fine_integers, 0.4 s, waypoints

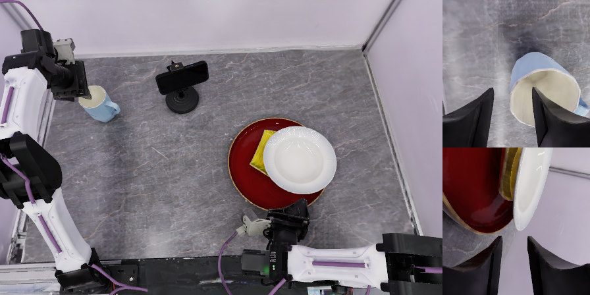R 161 -227 81, 89 -20 -41, 40 -8 91, 30. L 511 394 112, 45 4 -89, 9 -100 0, 45. Camera 11 -26 848, 39 0 -92, -3 -100 -1
16085,-22696,8069,16305,13226,8417,3034,51146,39417,11235,-30330,-1350,-7203,4515

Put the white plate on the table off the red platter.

16039,-22595,8093,16315,13252,8425,3128,47054,39125,16726,-30292,-1245,-7177,3242
